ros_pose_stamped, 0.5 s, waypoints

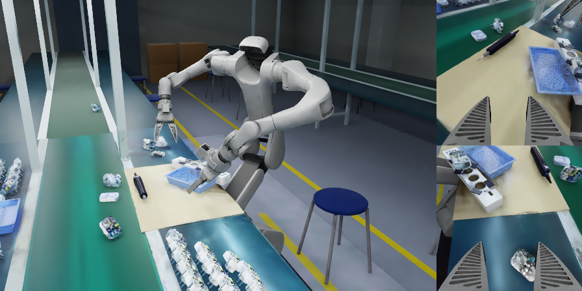R -43 -520 93, 36 36 -86, 77 -63 6, 104. L 285 22 104, -3 -66 -75, -99 -9 12, 75. Base. Camera 1379 1072 840, -72 -61 -34, -65 76 0
right_pose: {position: {x: -0.0434, y: -0.5204, z: 0.0933}, orientation: {x: -0.869, y: -0.420, z: -0.248, w: 0.087}}
right_gripper: {position: 0.1043}
left_pose: {position: {x: 0.2847, y: 0.0224, z: 0.1041}, orientation: {x: 0.703, y: -0.616, z: 0.220, w: 0.279}}
left_gripper: {position: 0.0752}
base: {forward: 0.0000, left: 0.0000, turn_left: 0.000}

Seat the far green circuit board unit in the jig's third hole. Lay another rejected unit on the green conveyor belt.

right_pose: {position: {x: -0.0556, y: -0.5534, z: 0.0928}, orientation: {x: -0.897, y: -0.353, z: -0.258, w: 0.072}}
right_gripper: {position: 0.1058}
left_pose: {position: {x: 0.3317, y: 0.0567, z: 0.1032}, orientation: {x: 0.711, y: -0.584, z: 0.267, w: 0.286}}
left_gripper: {position: 0.0753}
